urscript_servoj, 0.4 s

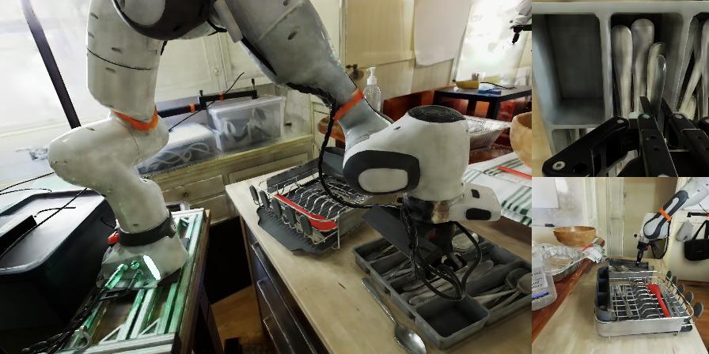R joints -27 30 8 -116 5 155 -37, 608 -195 67, 17 5 -98, -22 98 1, 7. Camera 283 -563 507, 4 90 -43, 99 -10 -11
servoj([-0.4705, 0.5296, 0.1418, -2.0192, 0.0791, 2.6997, -0.6524])
rq_move(234)

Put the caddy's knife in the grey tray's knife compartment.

servoj([-0.4944, 0.5596, 0.1590, -2.0393, 0.0908, 2.7729, -0.6898])
rq_move(255)
